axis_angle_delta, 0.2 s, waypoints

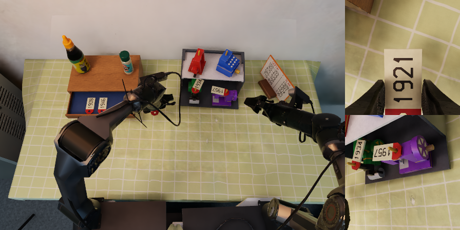R 325 -251 171, 58 47 -67, -8 -78 -62, 95. L 365 106 78, 20 8 -98, 31 -95 -1, 29. Camera -13 19 861, 40 2 -91, 2 -100 -1

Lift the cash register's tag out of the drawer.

right position: 0.0 0.0 0.0; gripper: 9.6
left position: 1.5 -0.9 -1.0; rotation: -0.11 -0.56 0.82 3.5; gripper: 0.0
